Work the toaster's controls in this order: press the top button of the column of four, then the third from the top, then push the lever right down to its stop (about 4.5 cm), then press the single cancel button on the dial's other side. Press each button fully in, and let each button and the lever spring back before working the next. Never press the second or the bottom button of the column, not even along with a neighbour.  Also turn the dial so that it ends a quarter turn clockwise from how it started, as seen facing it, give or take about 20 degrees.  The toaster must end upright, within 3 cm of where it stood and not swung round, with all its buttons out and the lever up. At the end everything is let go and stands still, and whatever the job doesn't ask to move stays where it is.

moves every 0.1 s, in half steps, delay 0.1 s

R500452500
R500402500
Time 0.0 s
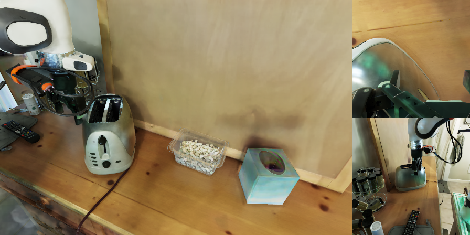C536 R421599374493600495414496550088e364499280

R505392491501516508500
R507398481502530516500
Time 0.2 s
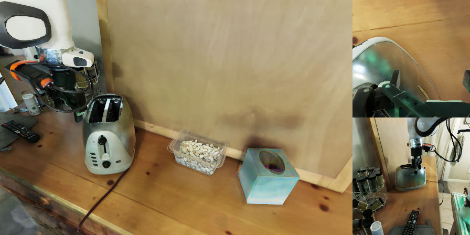C536 R421595374493600495414496551088e363499280

R511428468503544522500
R518452459504550528500
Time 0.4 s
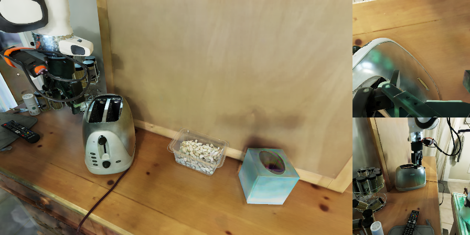C536 R422588373490599497418494556088e363499278

R520468455502552528500
R520474455502554530500
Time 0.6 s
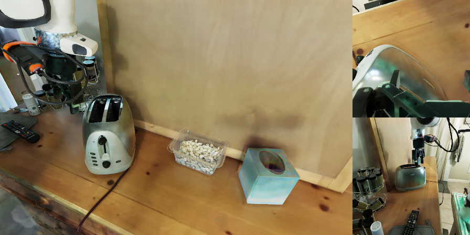C536 R424585370484599499425488566088e363499277

R518476455502554530500
R518478457504554530500
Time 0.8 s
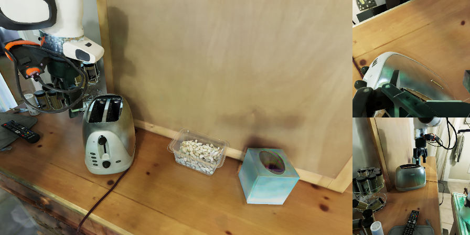C536 R426584367478597502435483575088e363499277

R518480457504554530500
R518482457504554530500
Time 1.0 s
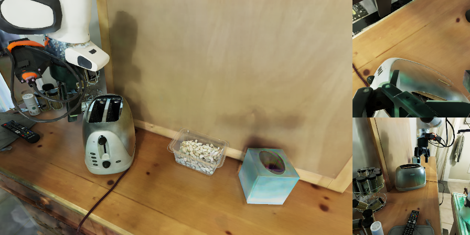C536 R428584363472596507447479582088e363499277

R518486457504554530500
R516488457504554530500
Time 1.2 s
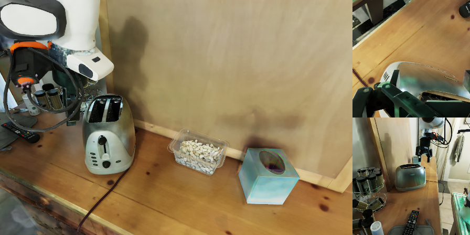C536 R431583360467594512460475588088e363499276

R516494457502554530500
R514498458502554530500
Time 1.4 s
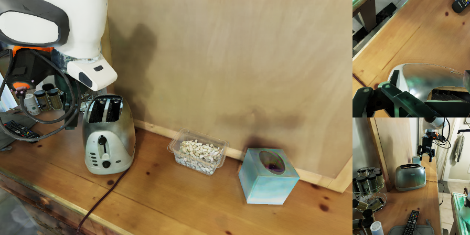C536 R433583357463591518473471592088e363499276

R514504459505554532500
R514506459505554532500
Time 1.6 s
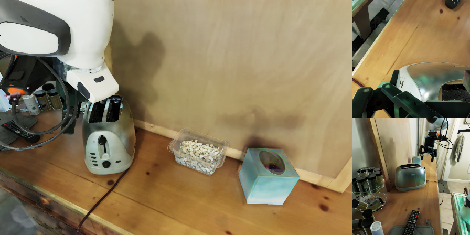C536 R435583353460589523487469594088e363499275

R514510459505554532500
R515512461505554532500
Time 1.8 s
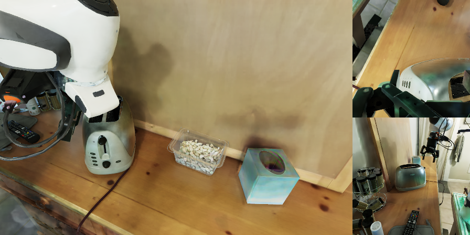C536 R437584350458586530502468595088e363500275

R515514463505554532500
R515518465505554532500
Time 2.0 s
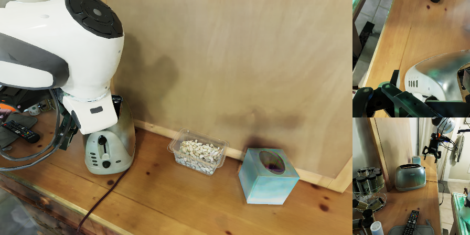C536 R439586347457583536516467593088e363500274

R518522469505554532500
R518524471505554532500
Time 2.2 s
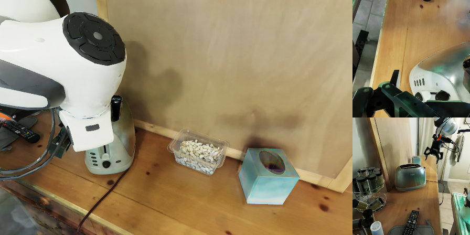C536 R440587343456579543530468590088e363500274

R521530475504556530500
R523534476504556528500
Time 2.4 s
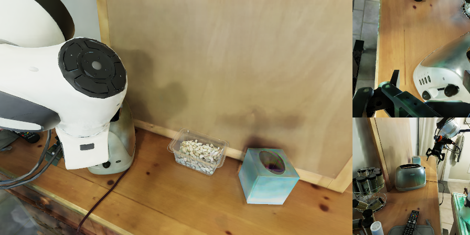C536 R441589341456575549543470585088e363500274

R523538480504556528500
R522542483504558528500
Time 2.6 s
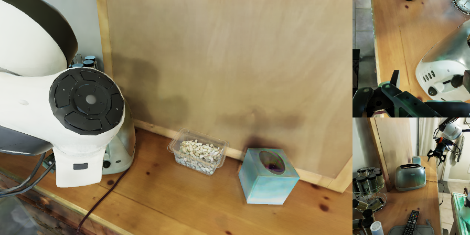C536 R443592338458572555556473578088e364500274

R518544485504558528500
R516548487504558528500
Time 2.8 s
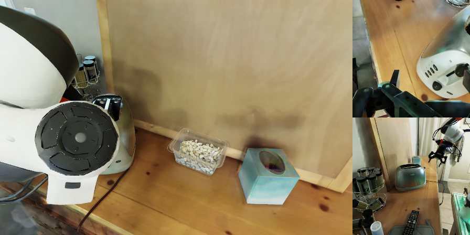C536 R444595337461569561567476570088e364500275

R515548492504556528500
R513550494504556528500
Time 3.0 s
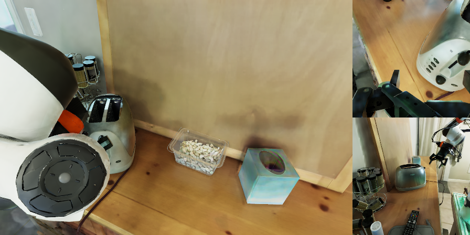C536 R446598335465566566577480560088e364500275

R510534499503542520500
R508532501503540520500
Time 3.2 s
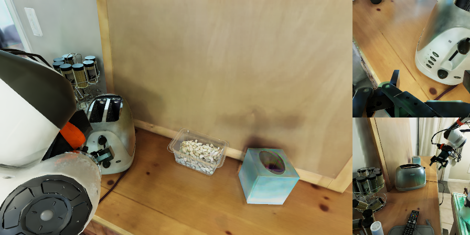C536 R446602335469564571585485550088e364500275

R507528503505538518500
R507528503505538518500
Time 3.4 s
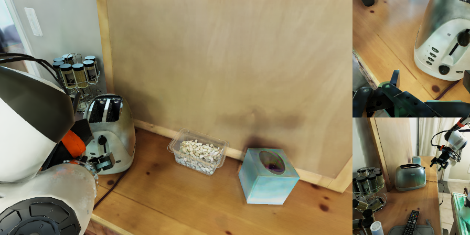C536 R447605335473562573589488543088e364500275

R506522501504528514500
R504518501502526512500
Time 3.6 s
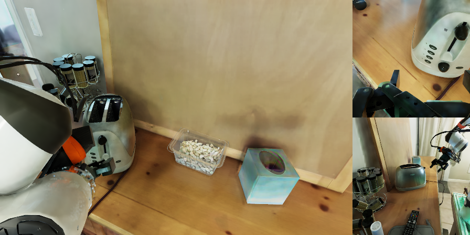C536 R447607335476560576593491536088e364500275

R506516501502524512500
R507516503502526512500
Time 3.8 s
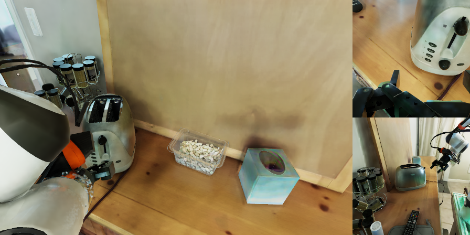C536 R447608335478560577595493532088e364500275

R507516503502526512500
R504518501502526512500
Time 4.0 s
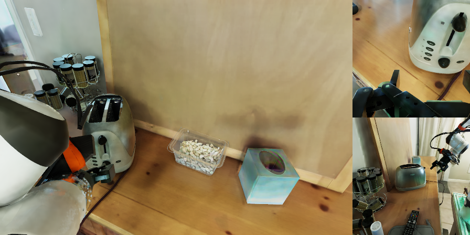C536 R447610335480559578596496527088e364500275

R504514501503522510500
R504508499503516508500
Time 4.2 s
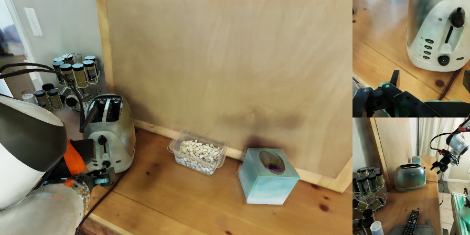C536 R447611335483559579597498523088e364500275

R504502499503512504500
R506498499501510504500
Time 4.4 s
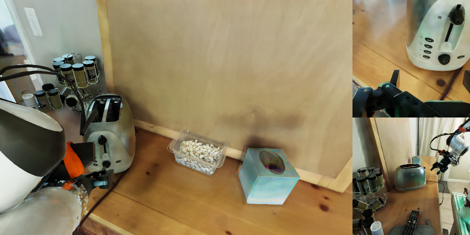C536 R447612335484558580598499521088e364500275

R506498499500508502500
R506498501500508502500
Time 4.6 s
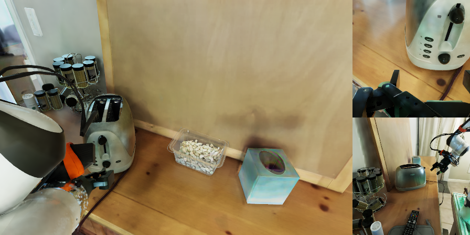C536 R447612335484558580598499520088e364500275

R504496501500506502500
R502496500
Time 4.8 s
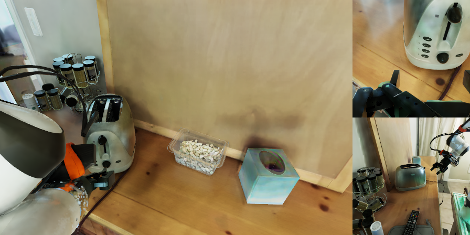C536 R447612335485558580598500518088e364500275

R500496500
R500496500
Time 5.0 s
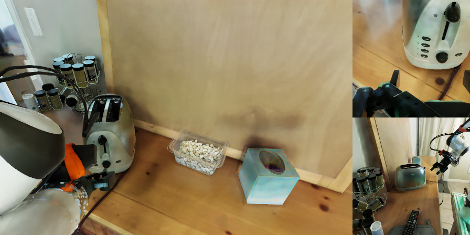C536 R448612335485558580598501517088e364500275

R498496502
R498496502
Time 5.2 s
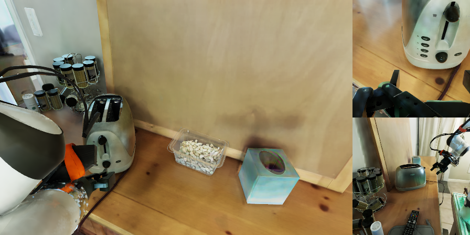C536 R448612335486558580599501517088e364500275

hold
hold
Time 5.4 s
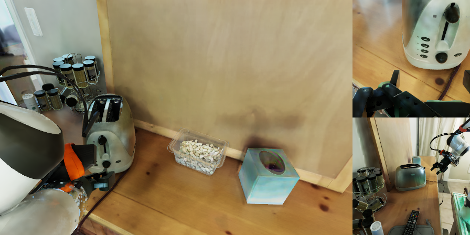C536 R448612335486558581599501517088e363500274

hold
hold
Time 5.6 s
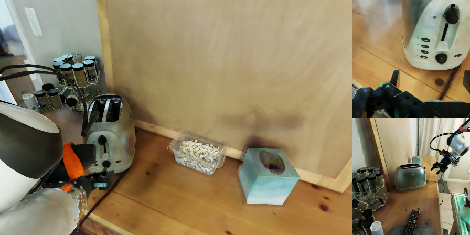C536 R447612335486557581599500517088e363500274

hold
hold
R494504513500500500460
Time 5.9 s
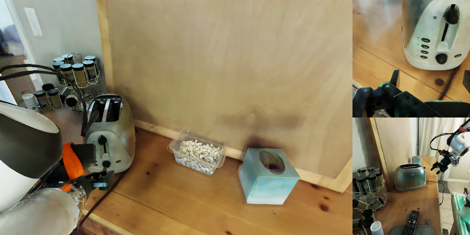C536 R447612335486557581599500517088e363500274

R489504524500500500460
R487506536500500500460
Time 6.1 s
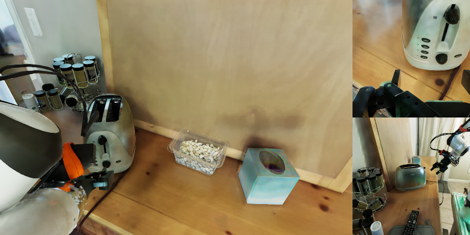C536 R447612336486557581599500517080e363500274

R486506542500500500460
R488504544500500500460
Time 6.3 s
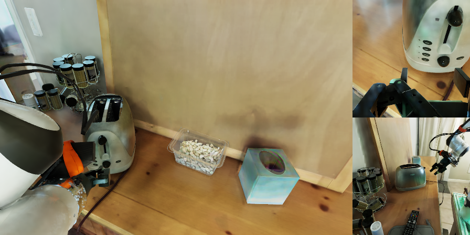C536 R446612338486558581599500516062e363500274

R490504542500500500460
R493502535500500500460
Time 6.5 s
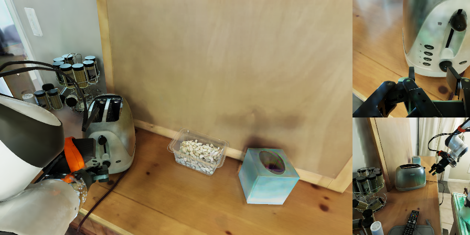C536 R445613341486558581599500516044e362500275

R494500531500500500460
R496500527500500500469
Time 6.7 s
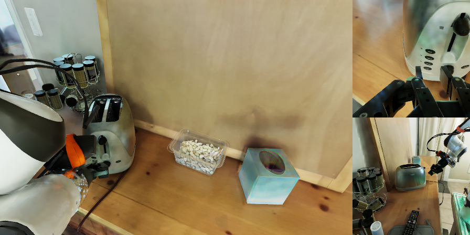C536 R445613343486558581599501516026e363500275

R496500527502498500478
R496500527502498500487
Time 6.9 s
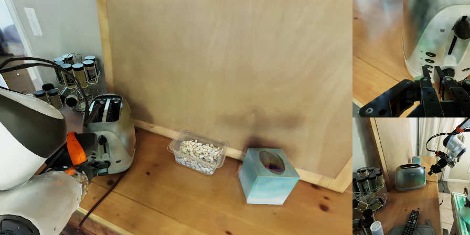C536 R445613345486558581599501516008e363500275

R496500525
R499502518
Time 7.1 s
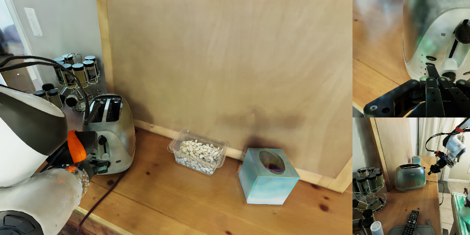C536 R444613347486557581599501516000e363500275

R500502514
R499502510
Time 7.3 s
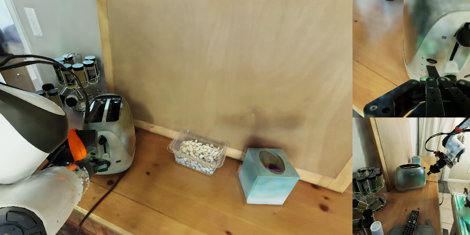C536 R444613348486557581599501516000e363500275

R501502508
R501502506
